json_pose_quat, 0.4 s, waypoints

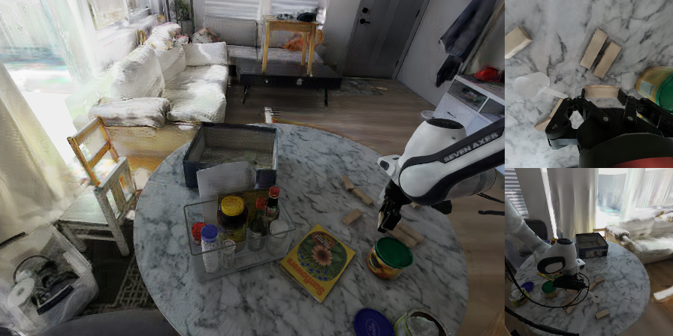R 476 -222 31, 0 -2 -100, -46 89 -2, 75. Camera 361 420 600, 59 -51 -63, -61 -79 7
{"arm": {"position": [0.476, -0.222, 0.031], "rotation": [0.004, 0.236, -0.972, 0.010], "gripper": 0.075}}

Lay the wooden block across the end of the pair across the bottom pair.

{"arm": {"position": [0.417, -0.248, 0.054], "rotation": [0.003, 0.086, -0.996, 0.001], "gripper": 0.034}}
